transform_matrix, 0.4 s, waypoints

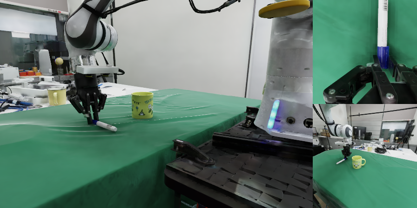R 527 255 20, -27 2 -96, -1 100 2, 17. Camera -111 648 236, 65 -73 -21, -75 -66 1
matrix: -0.964 -0.009 -0.265 0.527 -0.014 1.000 0.017 0.255 0.265 0.020 -0.964 0.020; gripper: 0.017

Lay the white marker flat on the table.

matrix: -0.967 -0.008 -0.255 0.532 -0.009 1.000 0.002 0.252 0.255 0.004 -0.967 0.019; gripper: 0.042
